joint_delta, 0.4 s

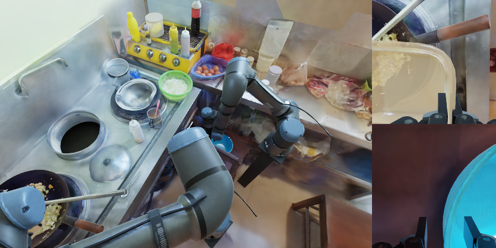R joints -59 -147 -121 -19 96 109, 388 -191 -267, -30 -5 -95, -94 -17 31, 35. L joints -20 -97 -68 -99 83 143, 346 776 437, 15 4 -99, -95 -26 -16, 5. Camera 21 464 1048, 39 -38 -84, -69 -73 1

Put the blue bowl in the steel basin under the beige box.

R500502501494500501465 L500500500500500500495
